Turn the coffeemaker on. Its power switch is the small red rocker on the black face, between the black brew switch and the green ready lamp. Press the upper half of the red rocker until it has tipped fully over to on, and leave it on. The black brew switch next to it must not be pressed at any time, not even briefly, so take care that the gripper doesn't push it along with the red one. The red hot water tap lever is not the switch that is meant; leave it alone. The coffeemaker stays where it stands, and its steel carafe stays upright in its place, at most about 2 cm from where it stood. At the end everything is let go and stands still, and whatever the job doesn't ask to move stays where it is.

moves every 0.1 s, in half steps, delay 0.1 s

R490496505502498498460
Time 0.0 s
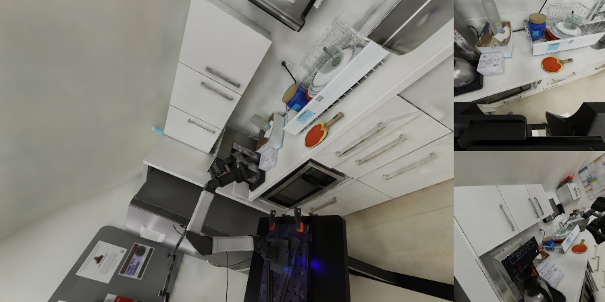C510 R410587444548569555575500434074

R481494511504498498460
R456486525508496497460
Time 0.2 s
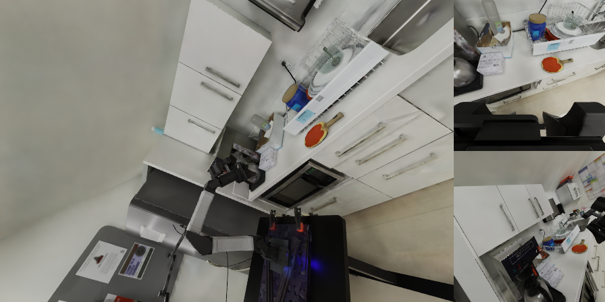C510 R410587444548569555576500435049

R433480538510494495462
R411474550516494493483
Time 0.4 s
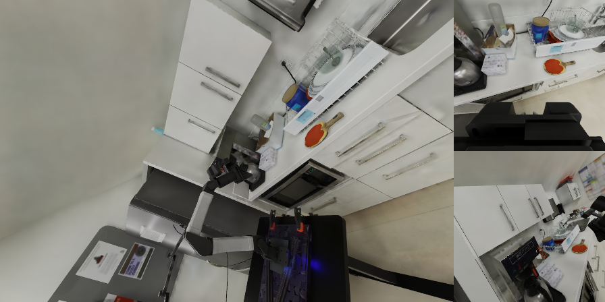C510 R406585447547567558578500437009

R400474556519496491500
R394474561521498489500
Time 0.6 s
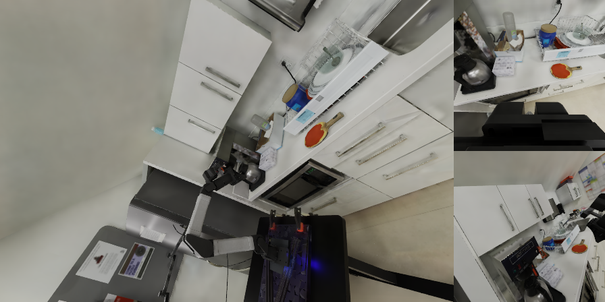C510 R397581452545562565582501442000

R396478565523502489500
R399480572525502488500
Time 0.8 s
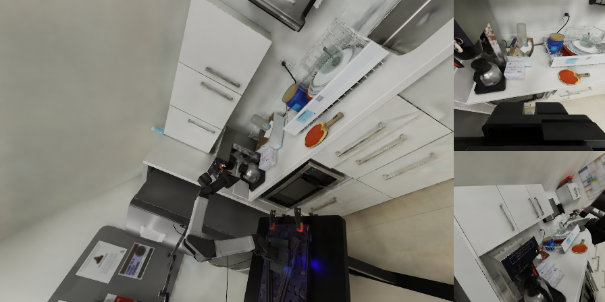C510 R386577458542556571585502448000

R405478574527504488500
R408478584529502486500
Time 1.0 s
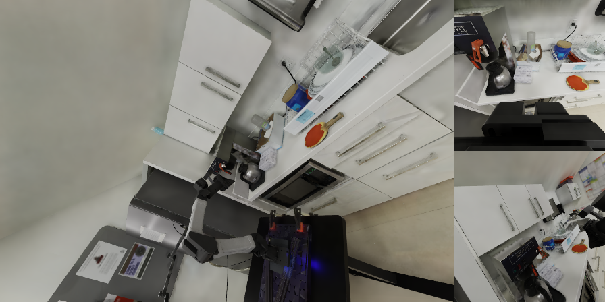C510 R376573464540549577588503452000

R410482592527502484500
R411478603529500484500
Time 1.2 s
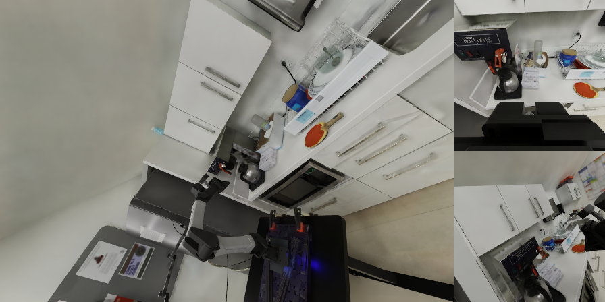C510 R366570471539541582590503456000

R413468609533500484500
R418452617535498484500
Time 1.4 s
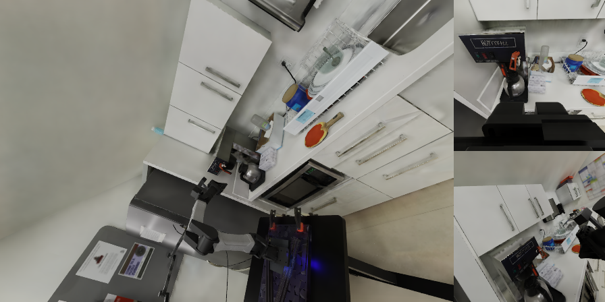C510 R357570478537535586591502459000

R420440623537496482500
R428436630537494482500
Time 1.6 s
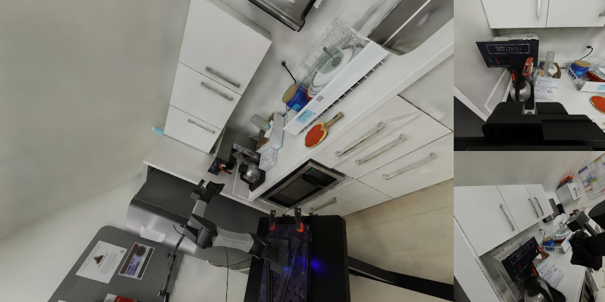C510 R349568488536527589593502462000

R431442632533494482500
R446454631527494484500
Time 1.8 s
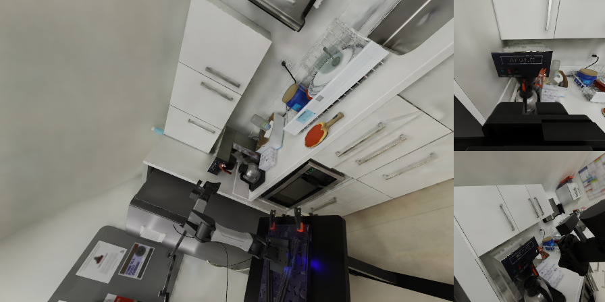C510 R343563498534518592594502465000

R454462631523494485500
R470472620517494487500
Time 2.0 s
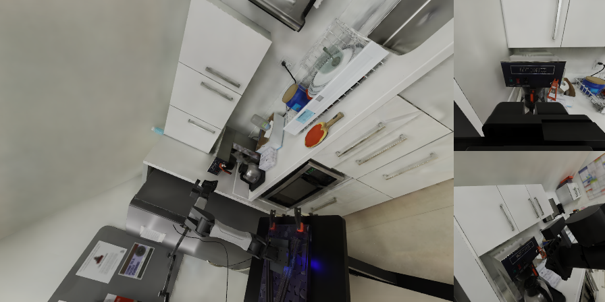C510 R338559509533510594594502467000

R481482615513494489500
R494494598507494490500
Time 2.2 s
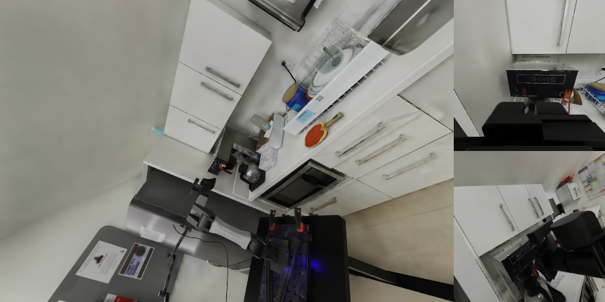C510 R335556518532504595595502468000

R504504588501496492500
R510516569494496494500
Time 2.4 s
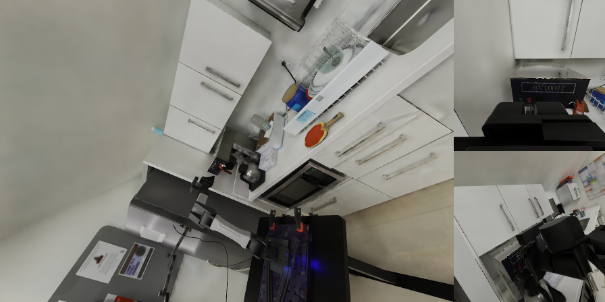C510 R335553525532500595595502468000

R506526557492496494500
R500542538486494493500
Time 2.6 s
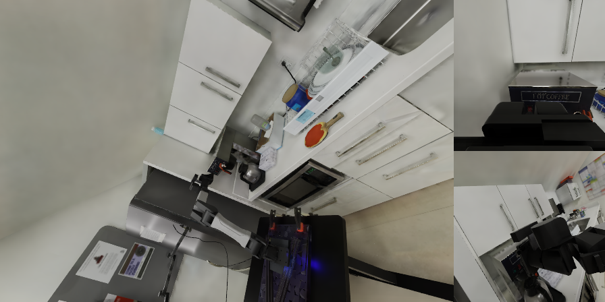C510 R336549530533496594595504468000

R496552528484494493500
R495560522482496493500
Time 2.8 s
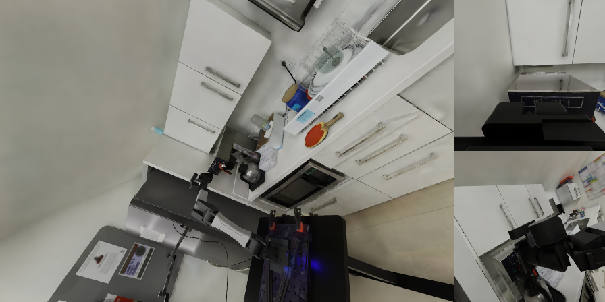C510 R336548532532495595595505468000

R497560518482496493500
R499556518482496493500
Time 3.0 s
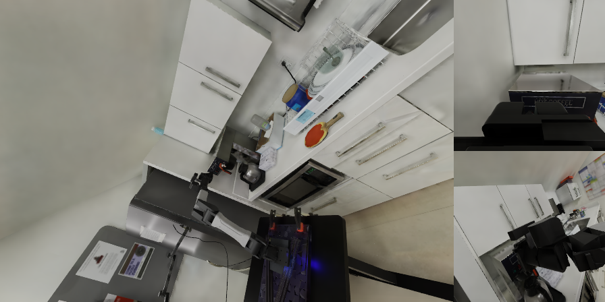C510 R336548532532495595595504468000

R499554516482496493500
R499554516484498493500
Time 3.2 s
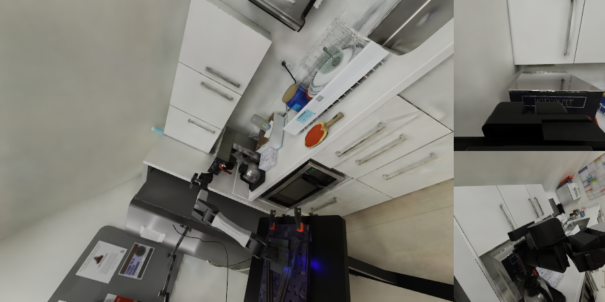C510 R336549532531496595595504469000

R499550512484498493500
R497538508488498495500
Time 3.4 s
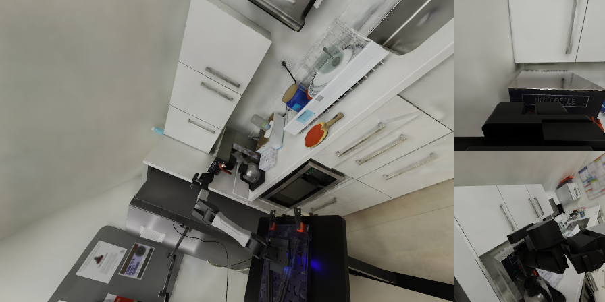C510 R336552534531498595595502469000

R498518502494498498500
hold
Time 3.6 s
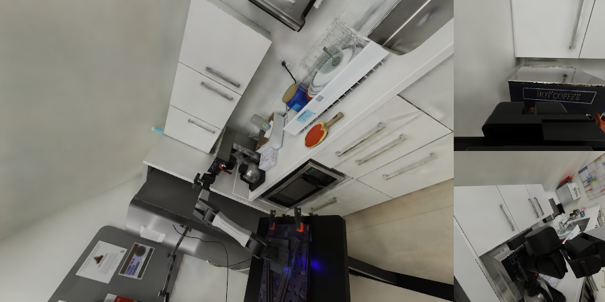C510 R336556534530502595595499470000

R502494498
R502494498
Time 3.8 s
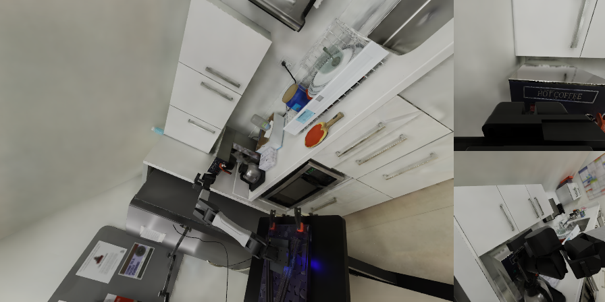C510 R336556534530502595595499470000

R502494498
R500494498
R500494498
R500494498
R500494498
R500494498
R500494498
R500496498
R500494498
R500494498
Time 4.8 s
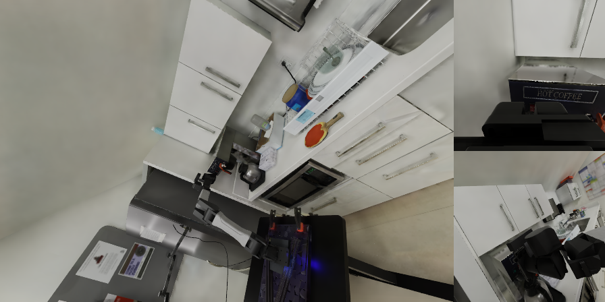C510 R336556534530502595595499470000

R500492498
R500492498
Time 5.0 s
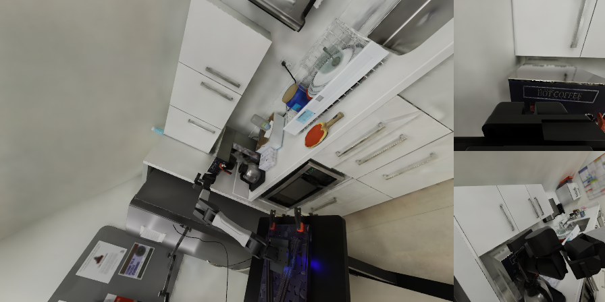C510 R336556535530502595595499470000

R500494498
R500494498
R506490500
R510488503
R512488503
R510488503
R506488502
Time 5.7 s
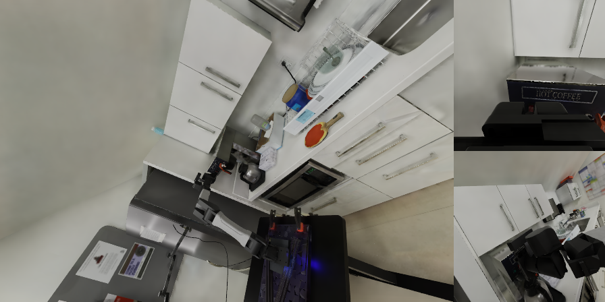C510 R337556535531502595595499469000

R500488504
R498488504
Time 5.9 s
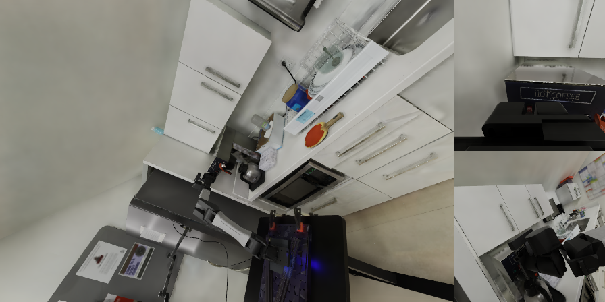C510 R338556535531502595595499469000

R500488504
R502496504
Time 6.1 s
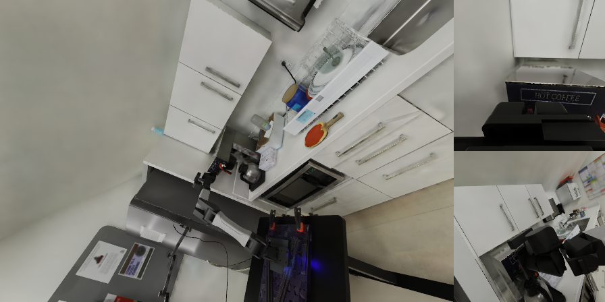C510 R337554535530501595595500470000

R502508504
R502516504494500498500
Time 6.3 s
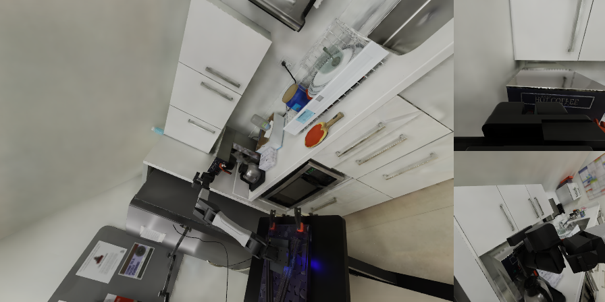C510 R337552535530499595595501470000

R502518506494500498500
R500514506
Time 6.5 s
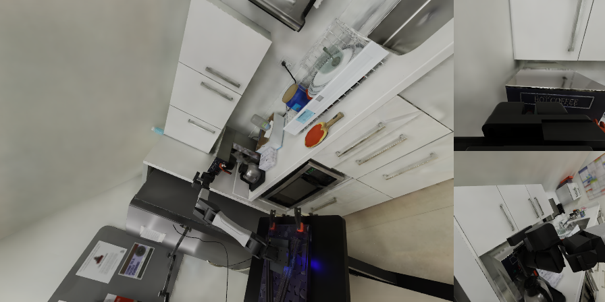C510 R338553535530500595595500470000

R499514508
R499514508
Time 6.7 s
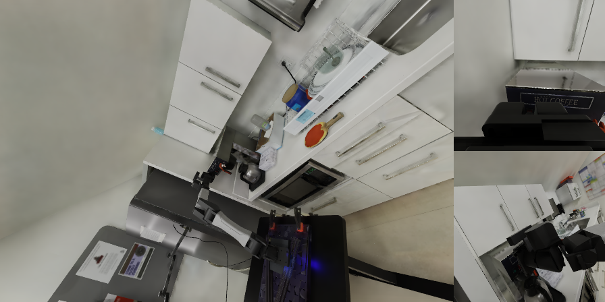C510 R338552535530500595595500470000

R499516508
R499516508
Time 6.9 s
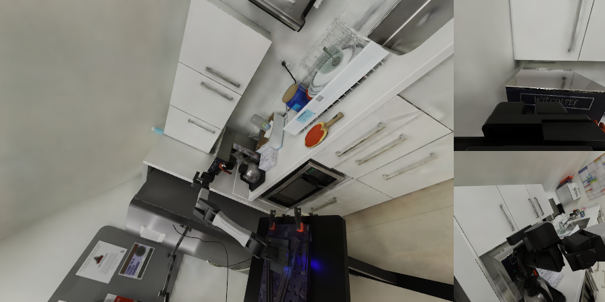C510 R338552535530500595595500470000

R501514508
R502512506
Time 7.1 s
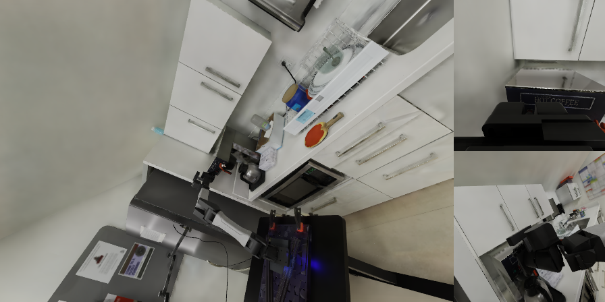C510 R338553535530501595595500470000

R502508504
R500502504
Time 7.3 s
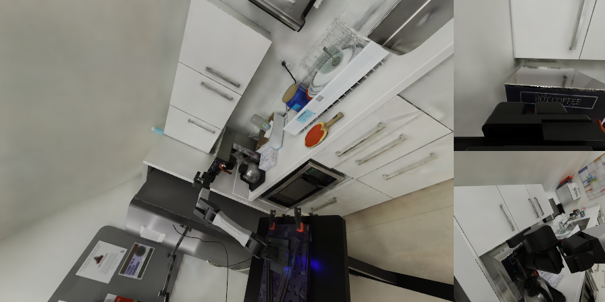C510 R338554536530502595595499470000

hold
hold
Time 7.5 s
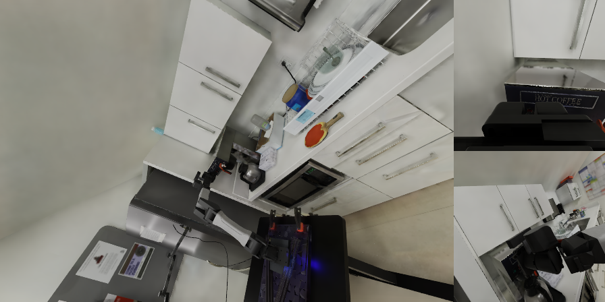C510 R338555536530502595595499470000

R500498504
R500498504
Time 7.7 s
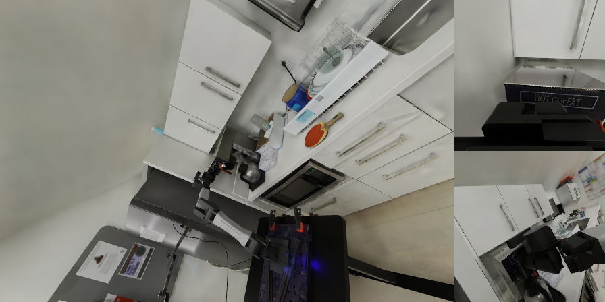C510 R338555536530502595595498470000

R502498504
R502498504
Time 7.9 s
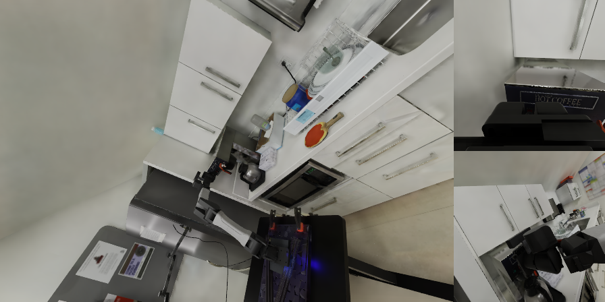C510 R338554536530502595595498470000

R502500504
R502500506
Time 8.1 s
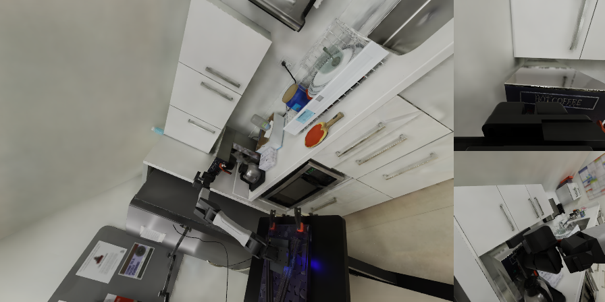C510 R338554536530502595595498470000

R502500504
R502500504
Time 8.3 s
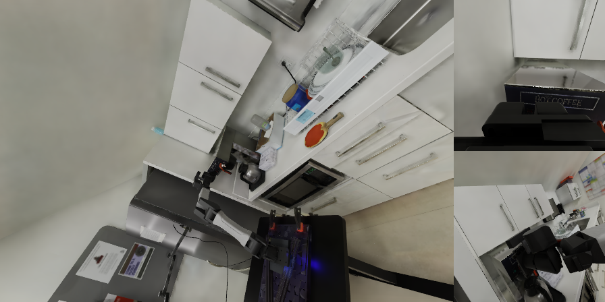C510 R338554537530502595595498470000

R502500504
R502502504
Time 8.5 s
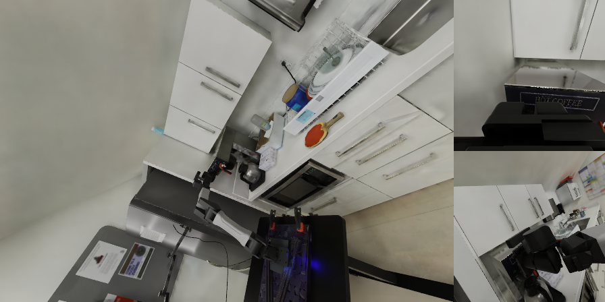C510 R338554537530502595595498470000

R502502506
R502502506
R502502506
R502502506
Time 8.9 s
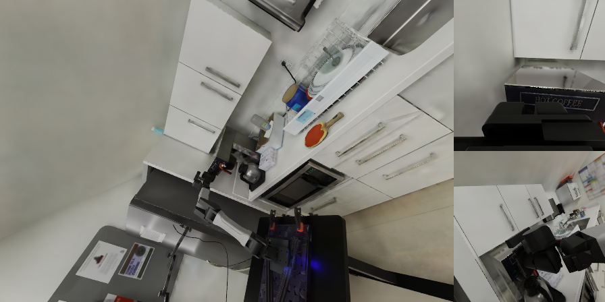C510 R338554537530502595595498470000

R502502506
R502502506
R502500506
R502500506
R502502506
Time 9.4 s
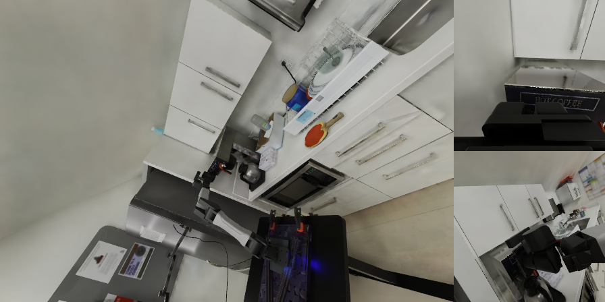C510 R338554537530502595595498470000

R502502506
R497482492506500500500
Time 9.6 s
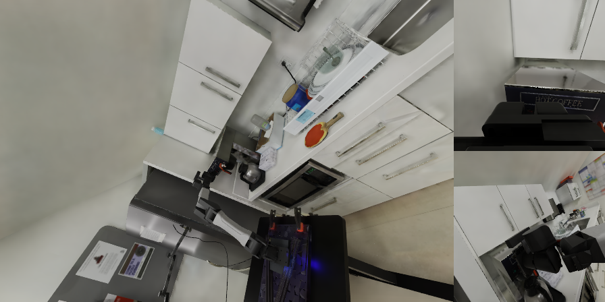C510 R338554537530502595595498470000

R489464479508500499500
R481458457508500499500
R472450432508502499500
R469448414508502501540
